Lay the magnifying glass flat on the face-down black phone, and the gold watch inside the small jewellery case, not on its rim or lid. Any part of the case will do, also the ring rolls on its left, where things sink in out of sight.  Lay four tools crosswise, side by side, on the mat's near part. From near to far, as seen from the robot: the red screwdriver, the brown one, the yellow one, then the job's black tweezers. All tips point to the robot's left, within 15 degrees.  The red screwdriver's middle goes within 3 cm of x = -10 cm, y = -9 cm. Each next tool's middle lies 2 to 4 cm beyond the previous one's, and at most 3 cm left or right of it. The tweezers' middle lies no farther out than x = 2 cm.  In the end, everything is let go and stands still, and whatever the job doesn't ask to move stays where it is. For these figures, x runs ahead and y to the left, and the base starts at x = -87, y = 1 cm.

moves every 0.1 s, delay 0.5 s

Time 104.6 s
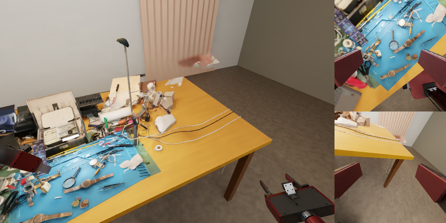C536 R603647340500534594595471510092e625647199 L384623336508593537598500479092e318598283 E500536

hold
hold
hold
hold
E686566
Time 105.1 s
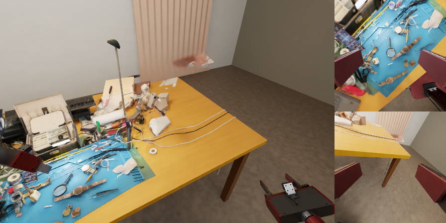C536 R606649343500534594595471510092e628650202 L387625340508593537598500478092e321600286 E501536

E686566
E640523
E569501
E517501
hold
hold
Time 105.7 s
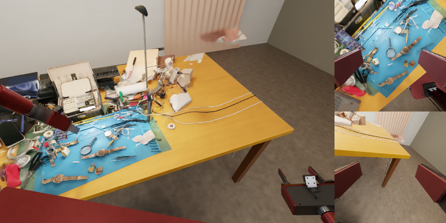C544 R619644320515534593596471495092e618645177 L402620351514593535593500463092e329595309 E512544

Le501499501
L500500500500501501500e501499501
L501501501500503502500e502500501
L501502501500504502500e502501500
L501504501501506502500e501501500
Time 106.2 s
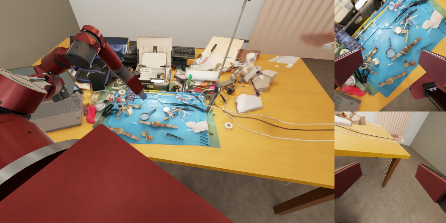C548 R645641254557534575582471451092e578642128 L468617383529593524565500424092e384592380 E537549

L502504502501508503500e502501500
L501505502501508504500e504500501
L502505502501510504500e504501501
L502506503501511505500e504501501
L502507503501512505500e505501502
L503507503501514505500e505501501
